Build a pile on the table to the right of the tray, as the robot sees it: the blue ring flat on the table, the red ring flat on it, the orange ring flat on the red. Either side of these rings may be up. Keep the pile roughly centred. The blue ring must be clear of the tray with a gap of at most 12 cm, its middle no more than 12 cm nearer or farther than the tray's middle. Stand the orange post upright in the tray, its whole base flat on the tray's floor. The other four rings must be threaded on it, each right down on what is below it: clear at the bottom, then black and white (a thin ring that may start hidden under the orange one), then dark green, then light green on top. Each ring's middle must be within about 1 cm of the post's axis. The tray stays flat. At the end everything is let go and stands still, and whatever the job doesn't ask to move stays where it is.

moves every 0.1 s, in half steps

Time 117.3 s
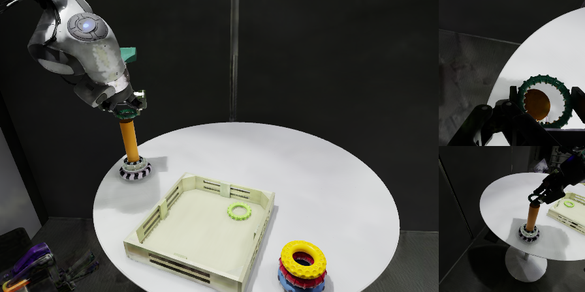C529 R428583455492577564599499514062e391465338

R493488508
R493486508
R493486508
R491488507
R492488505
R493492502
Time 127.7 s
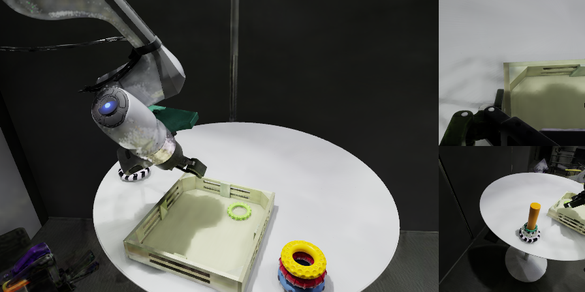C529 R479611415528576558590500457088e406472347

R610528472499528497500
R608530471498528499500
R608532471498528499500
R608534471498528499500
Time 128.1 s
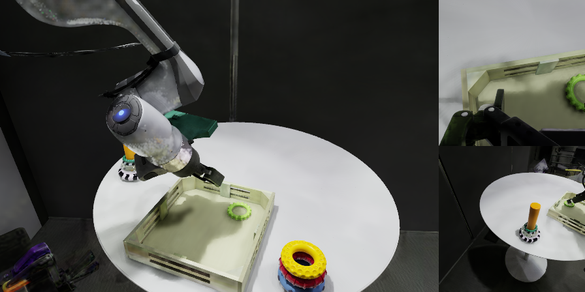C529 R492613409535576555584500445088e410475349

R604534472498526499500
R586532480496520499500
R573536486496518501500
R562538493496516501500
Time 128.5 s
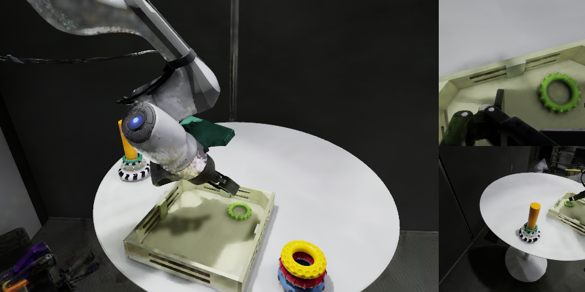C529 R502615405540576551578501438088e414479351

R555538496496516499500
R552538498496514499500
R546536496496512499500
R544532497496510499500
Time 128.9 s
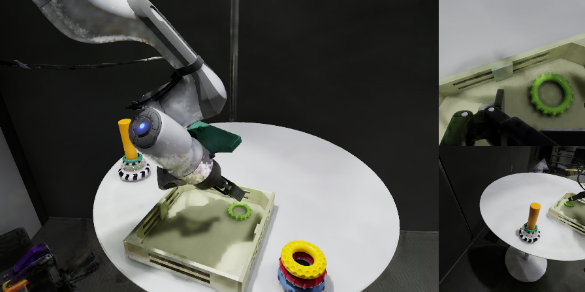C529 R506618404543576549574501433088e416482354

R541528498496510499500
R541526498496510499500
R539526497496510499500
R537524498496508499500
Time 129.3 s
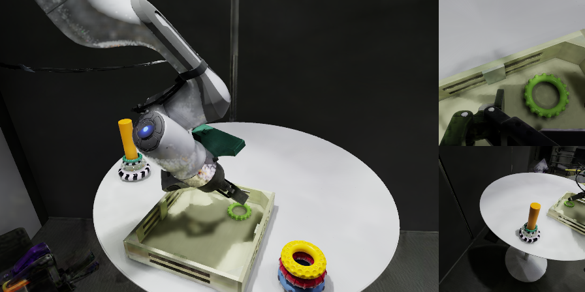C529 R508620404545576547572501431088e418484356

R532522499496506499500
R528518499
R525516501
R523514502
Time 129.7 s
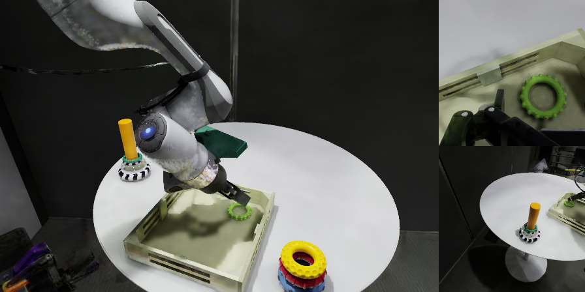C529 R510621403545576546571500430088e418485357

R521514501
R515512501
R506508500
hold
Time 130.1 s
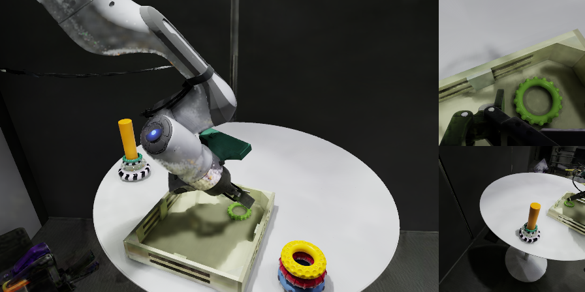C529 R512623403546577545570499429088e420487358

R497498503
R495496502
R495494502
R496496501
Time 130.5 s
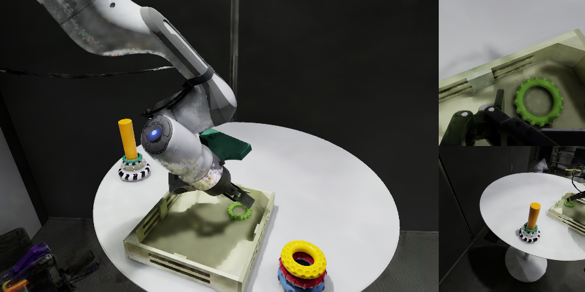C529 R512623404546577545570499429088e420488358

R496494499
R498494499
R498494499
R498494499
R498494499
R496496499
R496496499
R496498499
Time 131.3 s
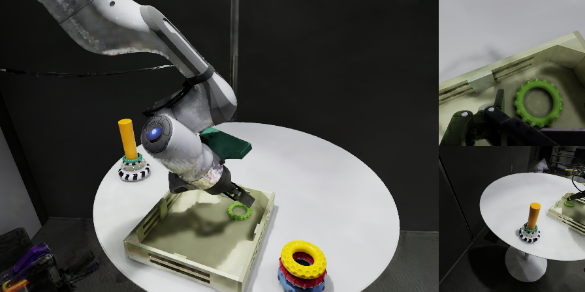C529 R512623404546576545570499429088e420487358

R494500498
R494502498
R495502496
hold
hold
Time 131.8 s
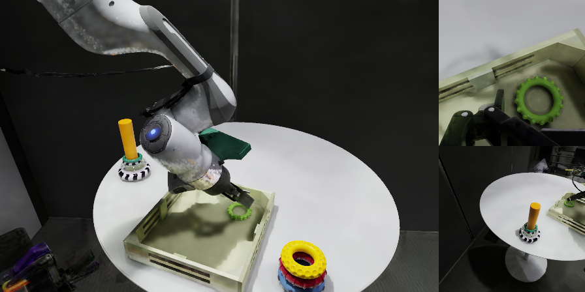C529 R512623403546577545570499429088e420487358

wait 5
R507520505
R511536504
R515548505
R517554506
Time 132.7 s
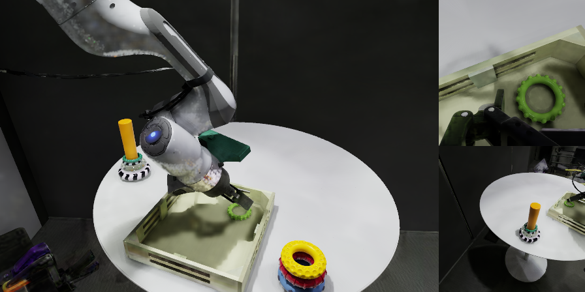C529 R511625403545577545571500429088e420488358

R521554508
R524548511
R526542511
R528538512
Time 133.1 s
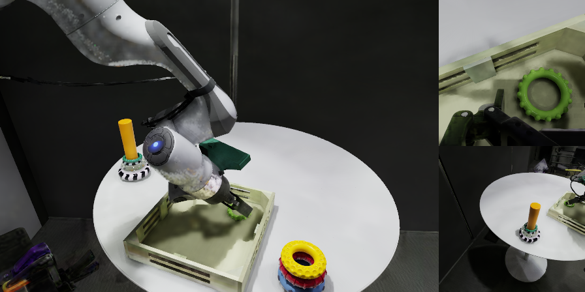C529 R511630403545577545571501429088e421491360

R528534512
R526528511
R524526509
R523526508
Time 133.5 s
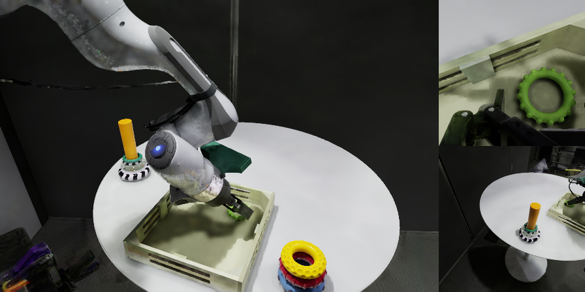C529 R512632404545577545570501429088e422493362

R523522508
R523520508
R523518508
R521516508
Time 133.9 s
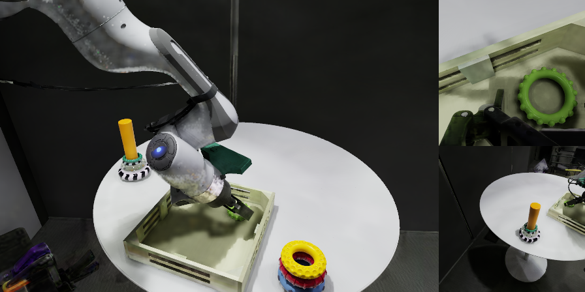C529 R512633404545577545570501429088e422494362

R521516506
R521516506
R518516504499500497460
R514512503499500497460
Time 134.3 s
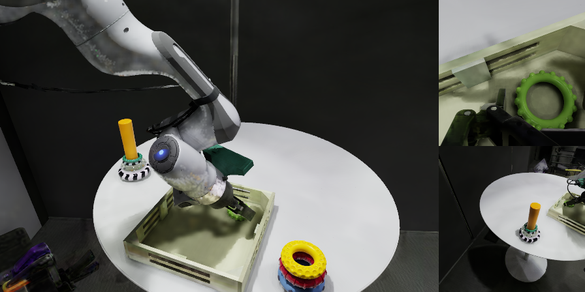C529 R514634405546577545570500429080e423495363

R508508503501500498460
R504502501500500500460
R497496497500500500460
R495498496500500500460
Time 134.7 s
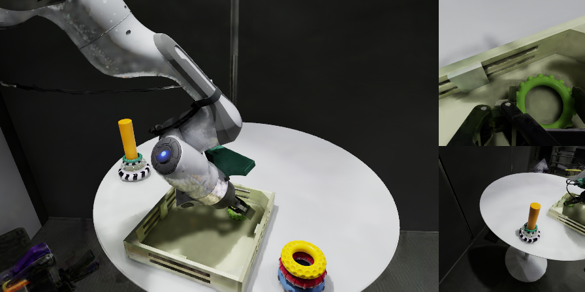C529 R515635405546576545570500429064e424496363

R493498495500500500460
R493498495499500502460
R493498495
R493498495
R493498495
R493498495
R493498495
R492498497
R492498497
R492498497
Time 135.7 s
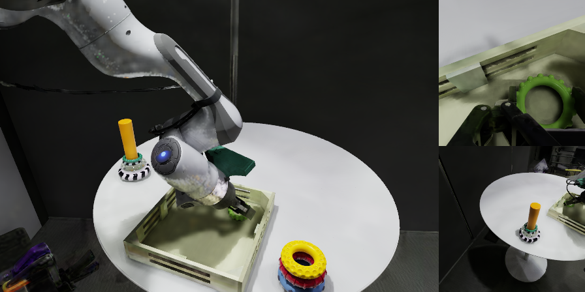C529 R515635405546576545570499429064e424496363

R492498497
R492498497
R492498497
R492498497
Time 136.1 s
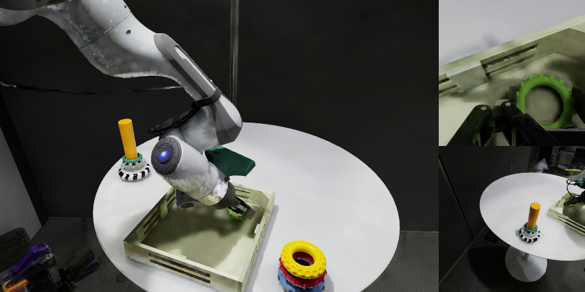C529 R515635405546576545571500429064e424496363

R494498498
R496498499
hold
hold
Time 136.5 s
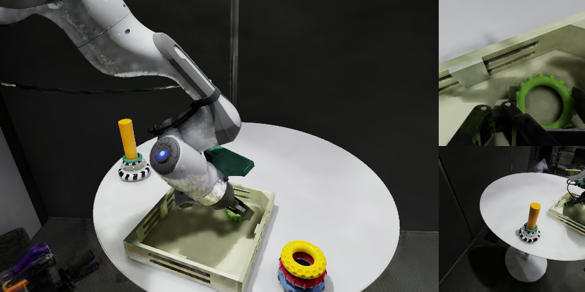C529 R514634405546577545570500429064e423495363

R502498501
R504498501
R504498501
R503498503
R503498503
R503498503
R503498503
R504498501
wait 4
R501456503
R501410503
R480376514501498498490
R454358526
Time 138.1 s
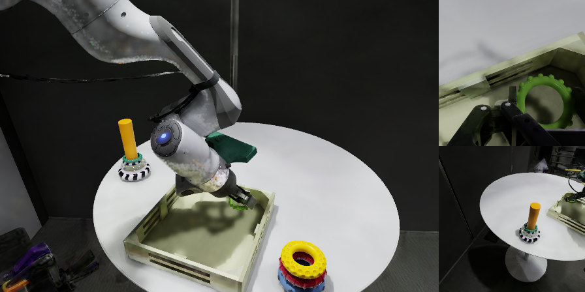C529 R515624406546577544570498429064e421490359

R415370540502494501490
R385390548501494503490
R379420547501492503490
R382442542501494503490
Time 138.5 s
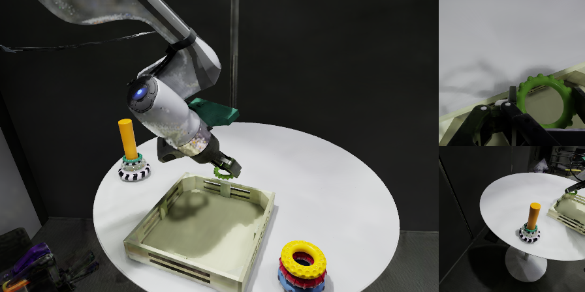C529 R503606415546576546573498431064e413479353

R393456536
R425474520
R434472518500498500490
R435468521
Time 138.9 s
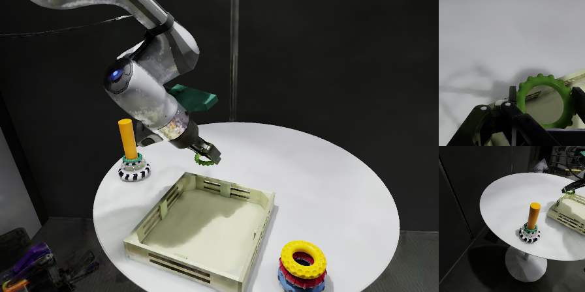C529 R492600420544577547573500432064e406475351

R427462527500496500490
R439470522
R434468525
R430466528
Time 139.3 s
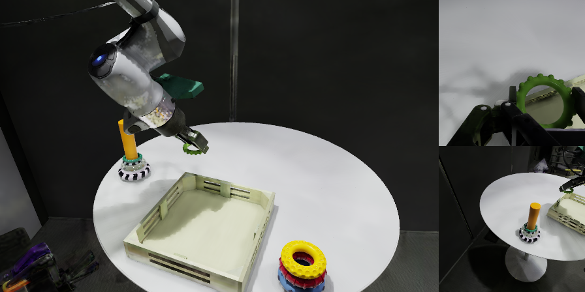C529 R483595425543577547574500433064e401472349

R421462531500496500490
R435470525
R435468527e451488493
R434466529e448490496
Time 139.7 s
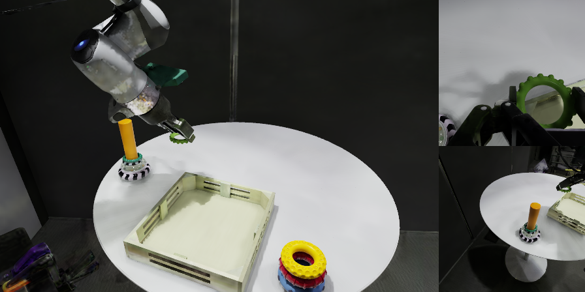C529 R474589430543577548575500434064e396470348

R424464534501498498490
R434474529
R431474530500496500490
R433472531
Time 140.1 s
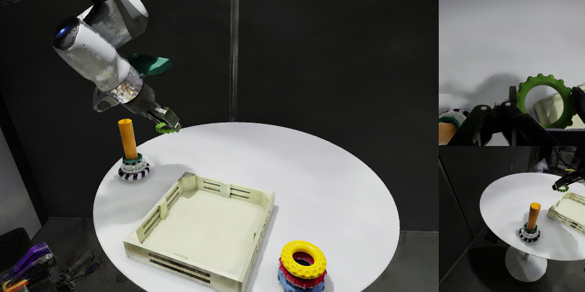C529 R464584435542577548577498436064e389469348

R429466536
R443470533
R437470539504500501490
R434472542
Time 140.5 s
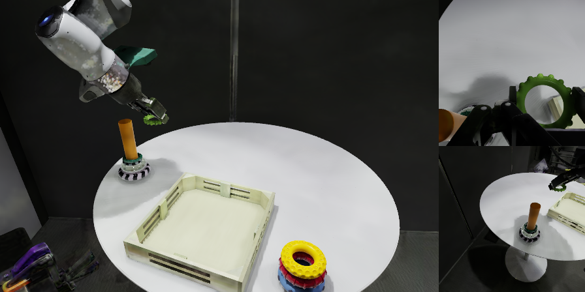C529 R455580439542577549577498437064e385468347

R425470547504500501490
R439476539
R433482544
R430490545502500501490
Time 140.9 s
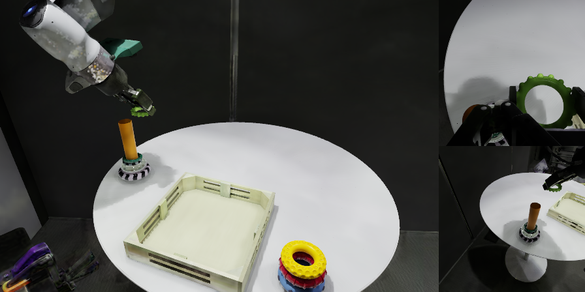C529 R445576445541577550578499438064e381468347

R430494547e472512519
R437498543e475514521
R447512540
R457524536500500500490
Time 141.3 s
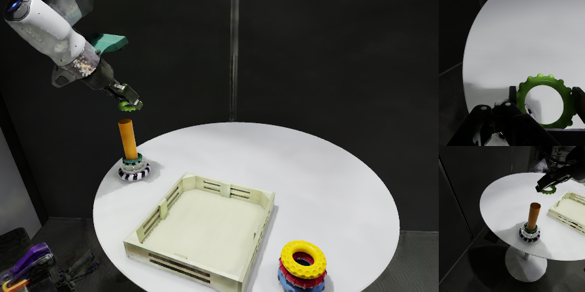C529 R436574450539576551579500439064e378469347

R470530530
R478528526
R480524525
R480522527
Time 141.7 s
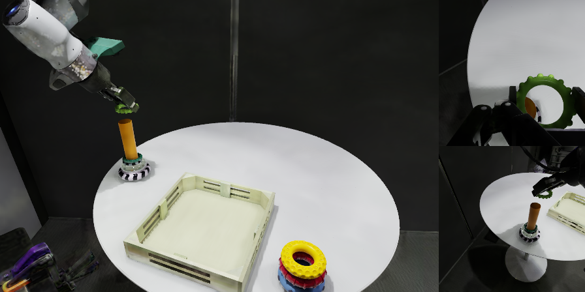C529 R433577451539577550579500438064e376470349

R478520526
R478520524
R480520525
R484518522
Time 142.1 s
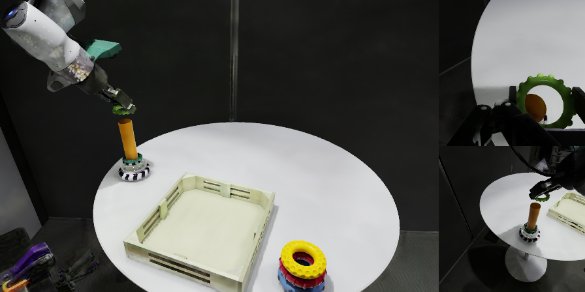C529 R430579453539577551579501438064e375471351

R489514519
R494512517
R496510516
R497508514
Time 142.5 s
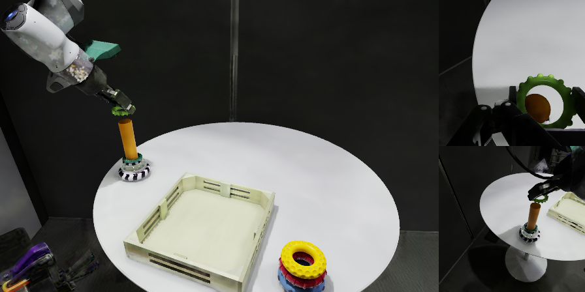C529 R429579454539577550579500438064e374472352

R498508512
R497508509
R498506506
R499502504
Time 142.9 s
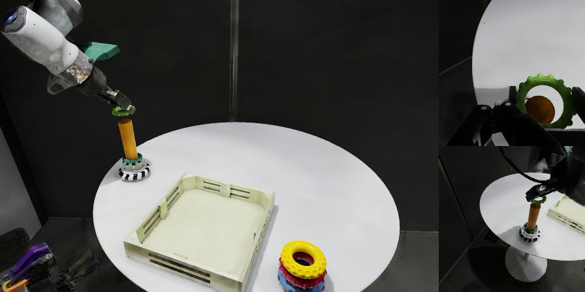C529 R429581455541576550579499438064e372474353

hold
hold
hold
hold
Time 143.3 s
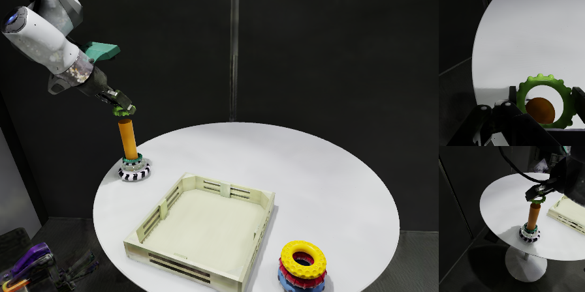C529 R429580456541576550579499438063e372474354

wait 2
R496506492
R493514489
R494522487
R492532487
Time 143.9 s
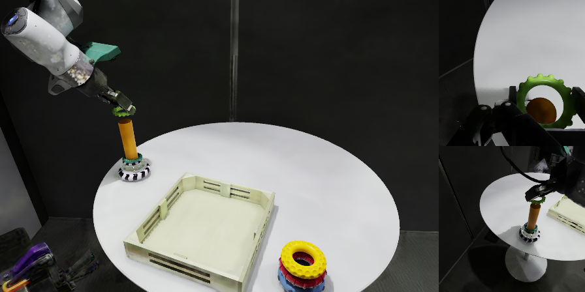C529 R429581456540576551579500438063e371474354

R494538487
R495540490
R499542491
R499542491
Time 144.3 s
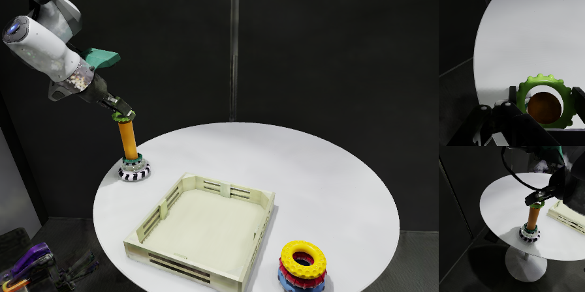C529 R428585455539576552579501439063e369475355

R501564492
R501584492
R502576490
R502586490
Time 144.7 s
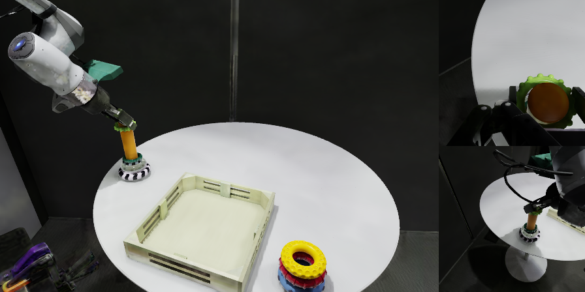C529 R428594455539576552579502439063e364480359

R501586492
R503576492
R505570491
R505562491
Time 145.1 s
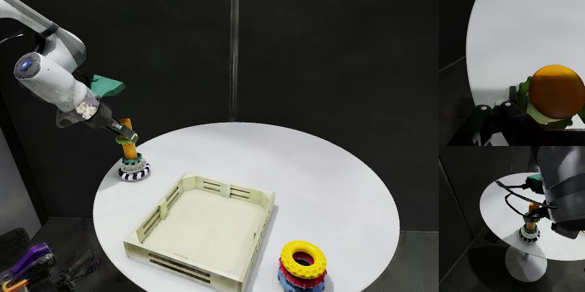C529 R428605455539577551579501439063e359486363

R505552493
R504544495
R503536497
R503530497
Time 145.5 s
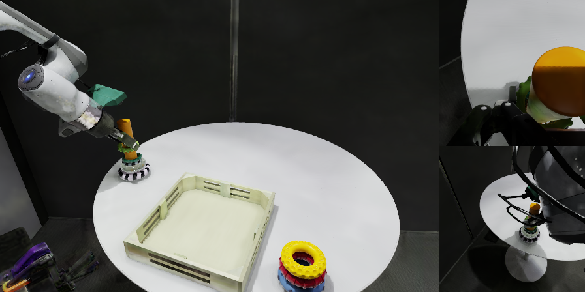C529 R428611454539577551579501439063e356490366

R503524499
R503522499
R502522501
R502522501
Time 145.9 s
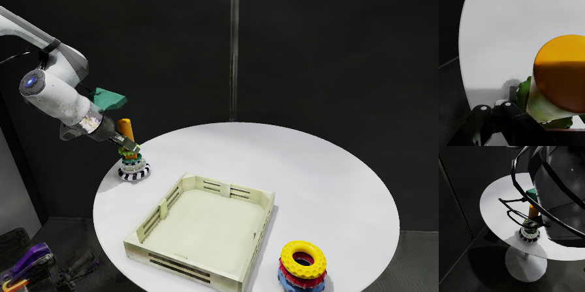C529 R428613454539577551579501439063e354492367

R502520501499500497517e472526507
R503516499499500497517e473524505
R501512498497498497517
R499512496497498497511
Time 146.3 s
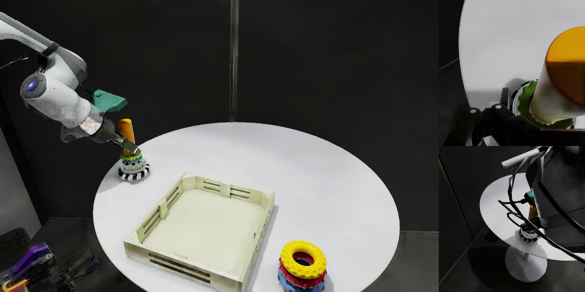C529 R428615455539576552579502438079e352494367

R502508494
R506506494
R505506493
R503506492
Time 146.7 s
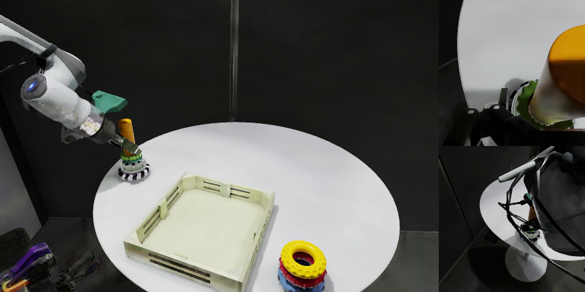C529 R428616455540576551579500439081e351496368

R500504494
R498502495
hold
hold
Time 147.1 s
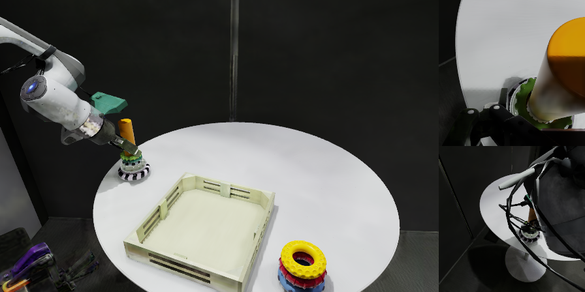C529 R428616454540576551579499439081e351496368

hold
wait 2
R493468491
R487440483
R485440482
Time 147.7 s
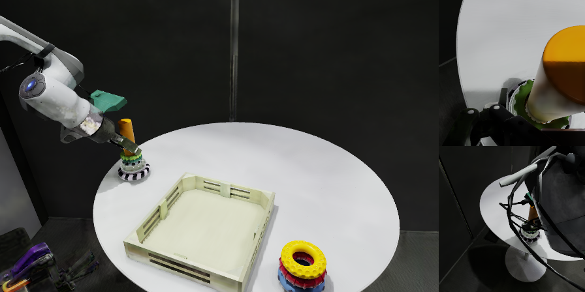C529 R428613454540576551580499439081e350495366

R485448482
R488466485
R495480485
R498488489496500499460
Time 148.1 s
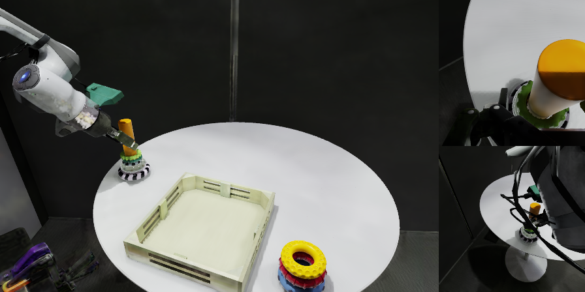C529 R427609453539576552579501439079e352490364

R500490489496500499460
R499490491496500499460
R498490493496500499460
R498490495498500499460
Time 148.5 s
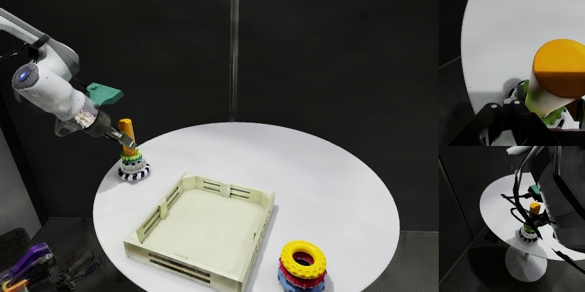C529 R427608452540576551579500439044e352490363

R497494497498500499460
R497496497498500499461
R500498500498500499461
R502498501500500500461
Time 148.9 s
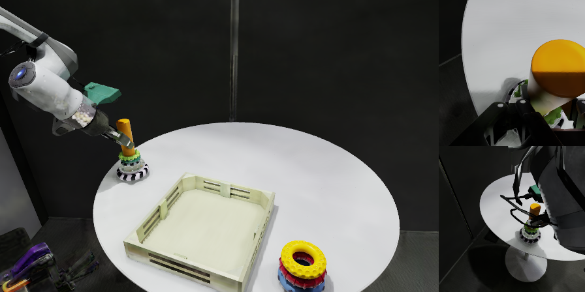C529 R426608451540577550579499439039e352489363

R505498504
R505498504
R503498503
R501500504
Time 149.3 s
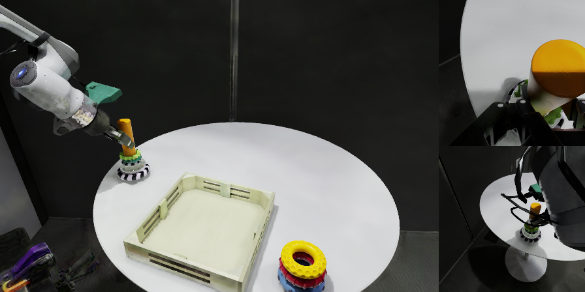C529 R427608451540577550579499439039e353489363

R499500504
R499502504
R499502504
R499502504
R499502504
R499502504
R499502504
R499502504
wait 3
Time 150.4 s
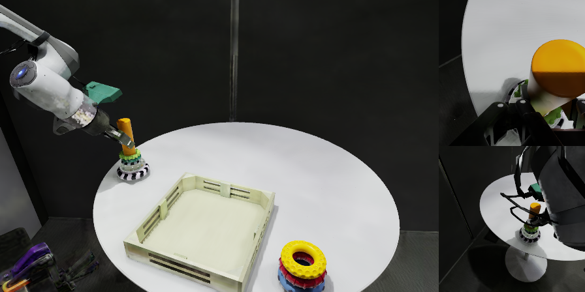C529 R426608452540577551579500439039e353488362

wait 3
R502456501
R502412501
R524402481
R542406460
R560424439
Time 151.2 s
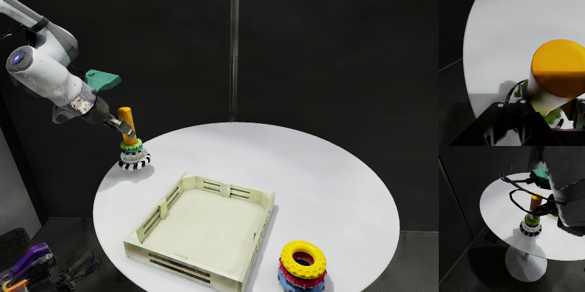C529 R430597452542575551579499438039e357483359

R548452439
R544466431496498505490
R540472431498494506490
R547470428498494506490
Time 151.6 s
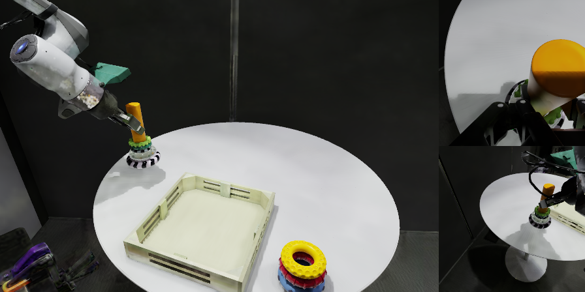C529 R440592444543575550578498437039e363477354

R534476442498494506490
R533478439500494506490
R533478438500492506490
R544476431500492506490
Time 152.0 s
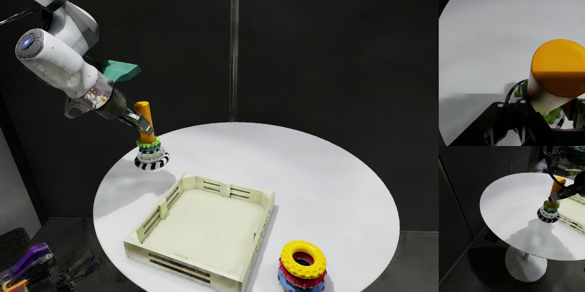C529 R448588436543575550577497437039e367472350

R529482444500494506490
R529484444500494506490
R532486441500492506490
R541486434500492506490
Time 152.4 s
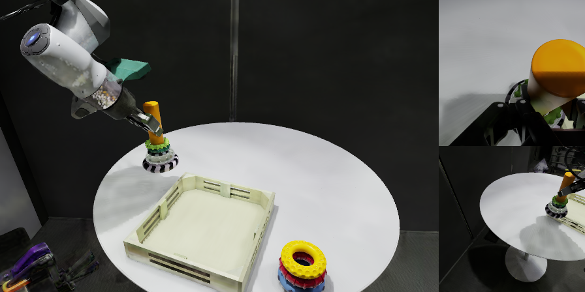C529 R456585428543575549577497437039e372469345

R549490429500492506490
R551494425502494507490
R551498425502494507490
R527502448501492509490
